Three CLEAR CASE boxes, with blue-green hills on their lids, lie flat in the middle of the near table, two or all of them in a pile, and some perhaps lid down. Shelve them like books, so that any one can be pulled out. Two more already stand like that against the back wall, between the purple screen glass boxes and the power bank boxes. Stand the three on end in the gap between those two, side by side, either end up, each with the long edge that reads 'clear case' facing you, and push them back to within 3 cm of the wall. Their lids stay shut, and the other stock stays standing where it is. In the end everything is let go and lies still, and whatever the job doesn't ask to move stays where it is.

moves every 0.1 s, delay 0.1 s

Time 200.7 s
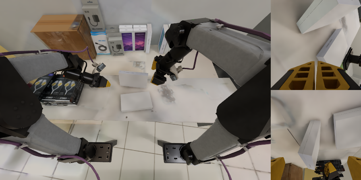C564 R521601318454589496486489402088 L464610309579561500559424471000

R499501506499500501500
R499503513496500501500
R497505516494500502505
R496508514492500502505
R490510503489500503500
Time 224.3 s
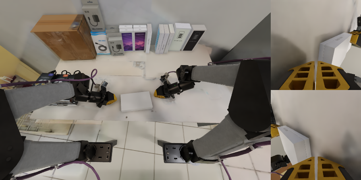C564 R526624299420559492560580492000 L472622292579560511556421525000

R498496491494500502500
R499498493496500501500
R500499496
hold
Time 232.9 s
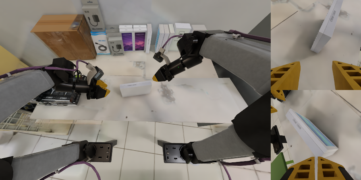C564 R521596309428570494554560558003 L465602299577561519550463422055

R513511504461539482511 L491486492482491498513
R513512504471529484500 L492488495487493499500
R514513504473527484525 L492489493487493499525
R514512504473528484525 L491489493487493499525
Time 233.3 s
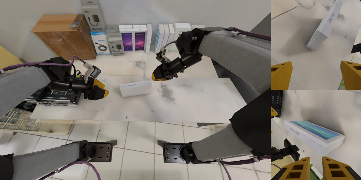C564 R521596309432573492571568515032 L463599297577561516554451431085

R514511505472530483513 L490488494487493499513
R513511504471532483500 L490488494486493499500
R513511504478525484500 L492490494489494500500
R514512504470535481525 L494492495491496501500
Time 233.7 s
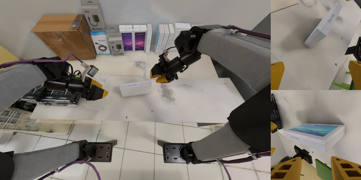C564 R521596309434575490575564484038 L462598297578561515556444438092

R514512504461545478525 L495494496494497501500
R515511505454557475537 L495494497496498502500
R515512504450563473525 L495494498497499502500
R516512502449567471513 L495494498497499502500
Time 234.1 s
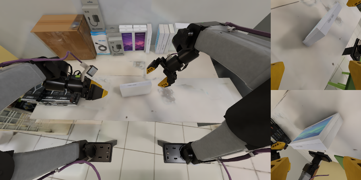C564 R521596310439578488564539433087 L462597296578561514556442441092

R517512502449569470500 L495496498498499502500
R518512502462552474500 L497499497
R518512501476533479500 L498500498
R518512501486518484500
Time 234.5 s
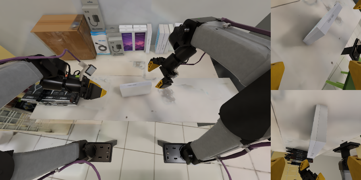C564 R521597310445582485524499403087 L461596296577563513558442443092

R517512502492510486500
R516511502494506487500
R516511502496504488500
R515510502497503489500
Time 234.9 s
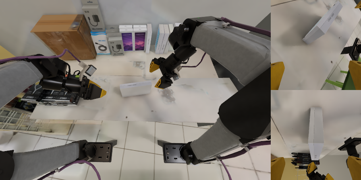C564 R522597310447583484517492402087 L460596295577563513558442443092

R513508501498501491500
R510505501500500494500
R507503501501500496500
R505502500
